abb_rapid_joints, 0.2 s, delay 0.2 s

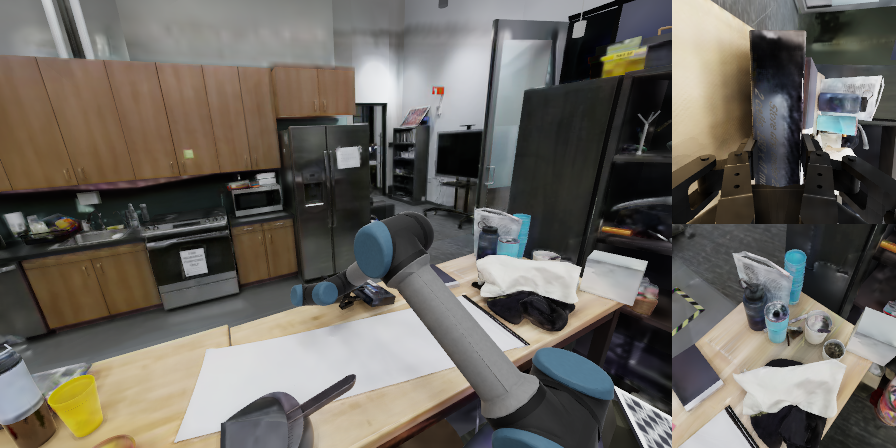R joints -114 -37 80 -106 -160 28, 362 583 57, 80 -52 -31, 26 -17 95, 33. Camera -550 202 683, 84 44 -31, 44 -89 -6
MoveAbsJ [-113.7,-37.2,79.7,-105.6,-159.7,28.4], vmax, fine, tool0;
g_MoveTo 32.6;

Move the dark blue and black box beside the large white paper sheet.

MoveAbsJ [-116.3,-40.9,84.5,-122.9,-149.5,12.5], vmax, fine, tool0;
g_MoveTo 67.6;
